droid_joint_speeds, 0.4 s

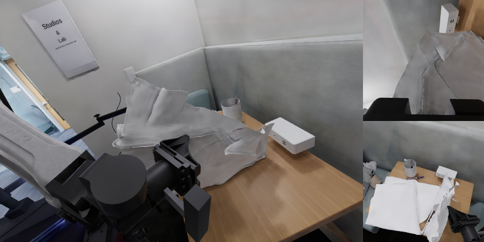R joints -42 88 37 19 -65 74, 334 -72 271, 87 43 -22, -30 12 -95, 13. Camera 307 -357 477, 12 87 -47, 87 -32 -37

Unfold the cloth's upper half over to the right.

[-0.10, 0.12, 0.04, 0.01, -0.08, -0.02, 1.00]
